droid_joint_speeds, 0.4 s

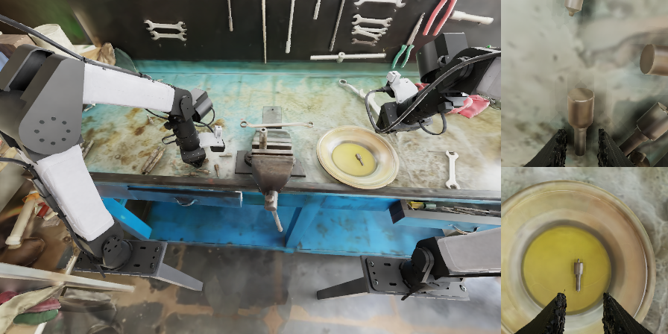R joints 4 84 66 -49 -4 -8, 339 -315 148, 39 9 -92, 22 -98 0, 27. L joints -24 109 67 -49 0 43, 296 218 13, -2 0 -100, -92 -39 2, 23. Camera -87 2 563, 56 6 -83, 7 -100 -3

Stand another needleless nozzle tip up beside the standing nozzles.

[0.08, 0.12, 0.44, -0.32, 0.04, 0.07, 0.71, 0.00, 0.00, 0.00, 0.03, -0.01, -0.01, 1.00]
